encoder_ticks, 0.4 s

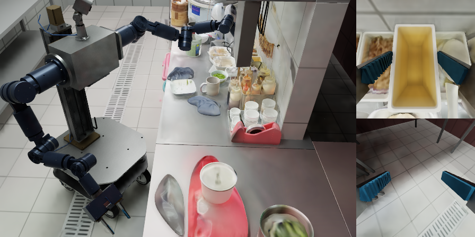R joints 112 -89 74 77 -10 -52 -158, 641 -439 -144, 75 -4 -66, -4 -100 2, 92. L joints -140 -44 106 -63 -31 78 -22, 645 832 104, 48 31 -82, 53 -85 0, 72. Torso joints 437. Base. Head 41 31. Camera 1302 -944 1108, -44 63 -64, 82 57 0
3320,1039,2894,2930,1930,1455,245,92,450,1544,3259,1337,1697,2931,1799,72,437,0,0,2048,2517,2405

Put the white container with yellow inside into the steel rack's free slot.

3320,1039,2894,2930,1930,1455,245,91,458,1542,3257,1340,1699,2922,1799,62,437,0,0,2048,2516,2405
